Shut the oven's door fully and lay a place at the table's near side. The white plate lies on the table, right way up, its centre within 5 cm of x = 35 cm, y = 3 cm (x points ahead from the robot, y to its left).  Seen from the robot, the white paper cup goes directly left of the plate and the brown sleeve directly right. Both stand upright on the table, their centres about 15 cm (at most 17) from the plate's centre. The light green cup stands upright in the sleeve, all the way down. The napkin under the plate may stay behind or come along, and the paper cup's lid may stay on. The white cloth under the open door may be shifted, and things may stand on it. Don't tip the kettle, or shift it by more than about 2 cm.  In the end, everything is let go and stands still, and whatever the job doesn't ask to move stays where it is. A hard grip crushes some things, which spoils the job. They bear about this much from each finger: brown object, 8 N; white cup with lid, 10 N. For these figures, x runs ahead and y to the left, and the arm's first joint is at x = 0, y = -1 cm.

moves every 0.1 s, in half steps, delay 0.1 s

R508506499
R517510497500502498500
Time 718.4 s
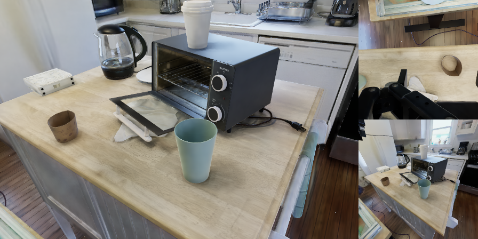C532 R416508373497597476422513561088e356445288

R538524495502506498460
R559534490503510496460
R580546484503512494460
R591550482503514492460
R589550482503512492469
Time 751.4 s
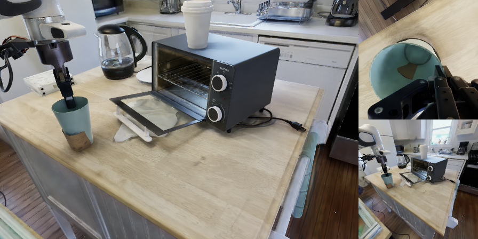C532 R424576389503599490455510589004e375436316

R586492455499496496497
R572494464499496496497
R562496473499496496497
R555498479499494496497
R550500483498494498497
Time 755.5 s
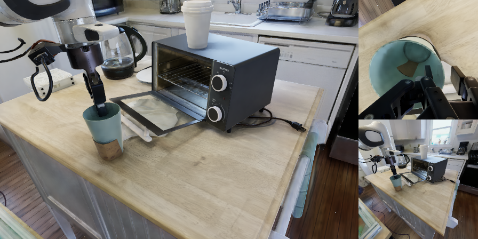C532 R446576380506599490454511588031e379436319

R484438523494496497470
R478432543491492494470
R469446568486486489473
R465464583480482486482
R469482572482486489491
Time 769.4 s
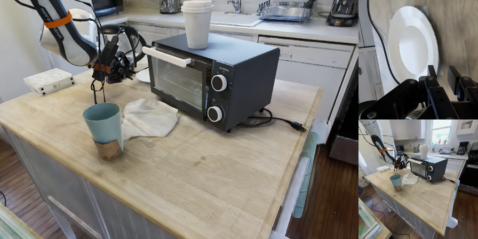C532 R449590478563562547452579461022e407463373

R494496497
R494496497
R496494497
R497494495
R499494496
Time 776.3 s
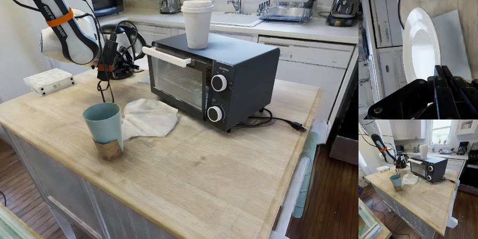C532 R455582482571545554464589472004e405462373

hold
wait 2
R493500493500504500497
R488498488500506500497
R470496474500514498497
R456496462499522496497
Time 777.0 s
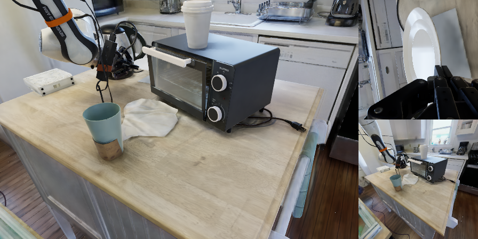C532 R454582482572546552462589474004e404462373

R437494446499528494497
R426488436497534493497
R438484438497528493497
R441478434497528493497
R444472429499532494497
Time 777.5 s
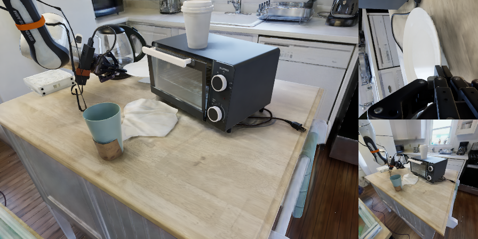C532 R442584475581546538458589481004e398462376

R451472432499530494497
R446472429499532494497
R443474424501536494497
R457476435501530494497
R458478431503534494497
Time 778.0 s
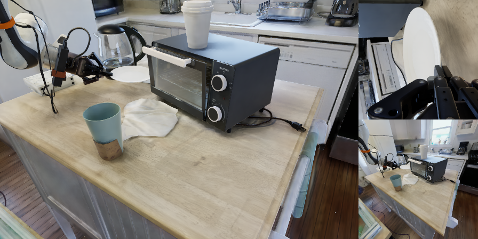C532 R430583464587545518456589489004e391461377

R463480424503540496497
R467484415504548499497
R469486415504550499497
R473490416504550499497
R477494416504550499497
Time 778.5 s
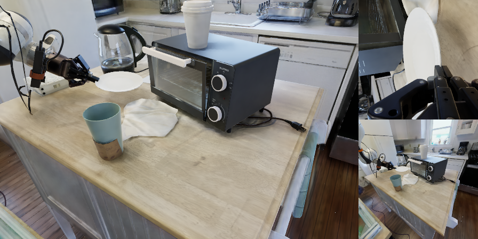C532 R422582449589546494454589502004e387461377

R479498415504552499497
R479500415504552499497
R477500416504552499497
R475498416502552498497
R475498416502552498497
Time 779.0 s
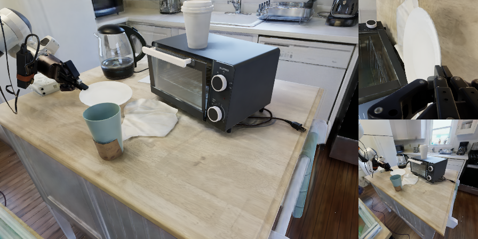C532 R416583432580549466455587518004e386462378

R475498414502554500497
R477498414502554500497
R481500413502554500497
R483506418506548503497
R484512420508542503497
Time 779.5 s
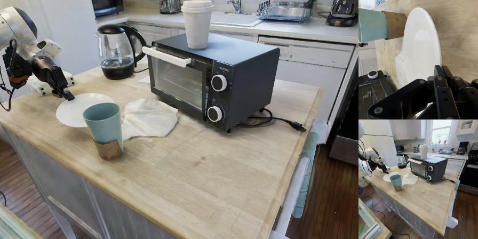C532 R408585417564552443460586533004e387462378

R493506440508528501497
R494514446509520504497
R494516452511516504497
R494514456511512504497
R499514461512508502497
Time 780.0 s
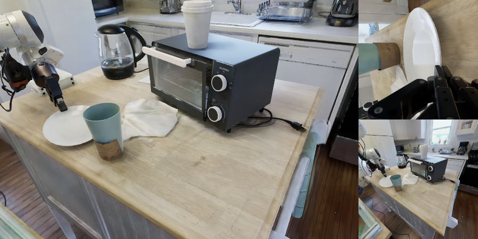C532 R405590409551556435463583542004e390461377

R500514467512506502497
R499518471511506504497
R499522473509506504496
R500518476508506503496
R500522478508506503496
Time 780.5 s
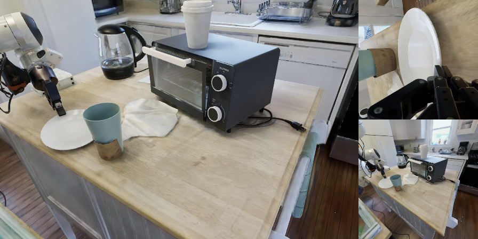C532 R404592406550559436462581545005e390460376

R502524480508506503496
R501526482508506503496
R501526482508506501496
R503528482506504501496
R503526484506504501496
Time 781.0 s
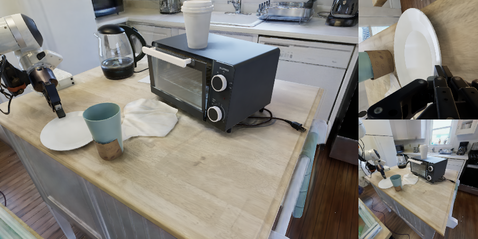C532 R404594406549560437462580546005e391460376

R505524485506504501496
R504522487506504501514
R504522487506504501514
R504520487504504501513
R508514487
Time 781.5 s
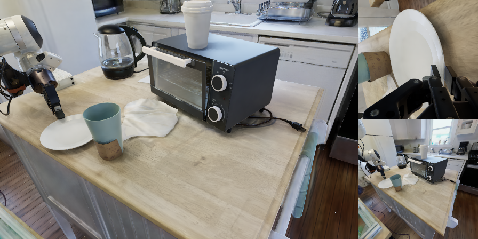C532 R403596405548561437461579547017e391460376

R510508490
R507504495
R506500499
hold
R502498502
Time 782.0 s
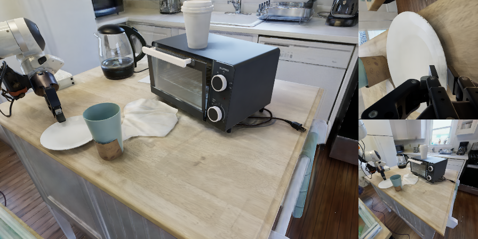C532 R404597403547561437462579549019e392460376

R502498502
R502498502
hold
hold
hold
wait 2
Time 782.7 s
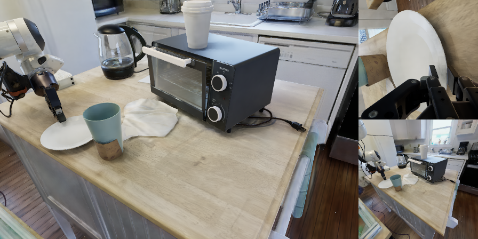C532 R404597404548561437462579548019e392460376

R497496504
R494494509
R491484517
R489474526
R494452535496498501500
R501434539491494504500
R518418538482488509540
R530408534475484514540
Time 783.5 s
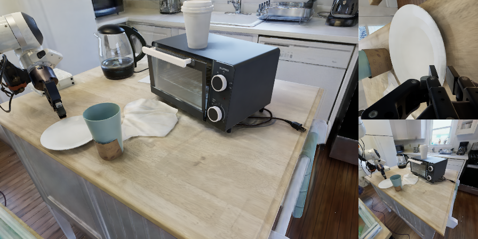C532 R404592408549561438461579547020e391459375

R544406528468478519540
R553410524463474522540
R561416521461470525540
R565418520459468525540
R567420520459468525532
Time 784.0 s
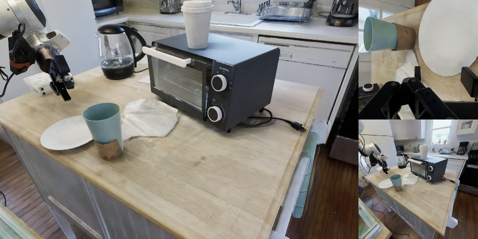C532 R413577413554554436448581525060e391457372

R565420522457468525524
R565420522457468525515
R565420524457468525507
R565418522458468527500
R563418522458468527500
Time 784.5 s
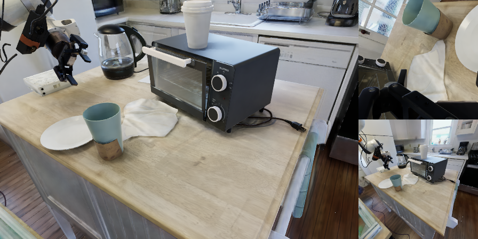C532 R426563417561546435435576492088e392456370

R563416520458468527500
R563416520459468525500
R565418520457468525500
R567422520457468525500
R573430521459470525500
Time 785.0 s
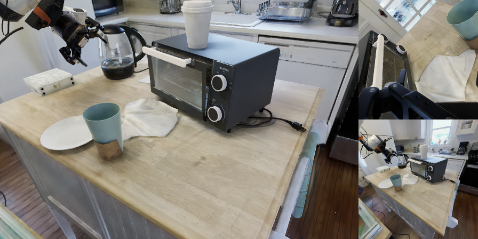C532 R439549422569539439431561461088e393453367

R577436522461470523500
R560452515468478519500
R564460518470480519500
R569466521470478521500
R567472522474478520500
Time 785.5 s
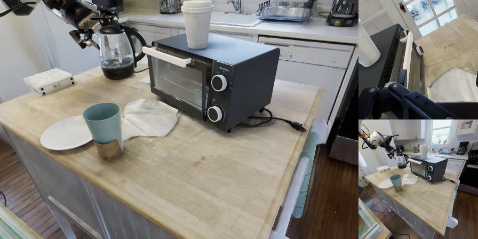C532 R452539425575534443434543439088e395451364

R577472522474478520500
R583470523472476519500
R575472522474478520500
R579472523474478520500
R583470525472478519500
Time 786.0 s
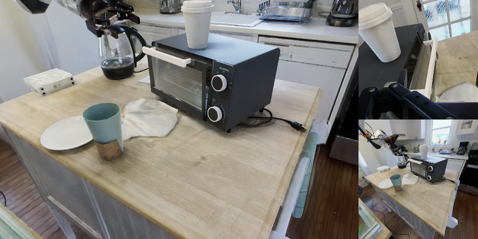C532 R466534429579532448440525424088e397451363

R575474524474480518500
R581478523476480518500
R585484524476480518500
R574488520481484515500
R574496518485488514500
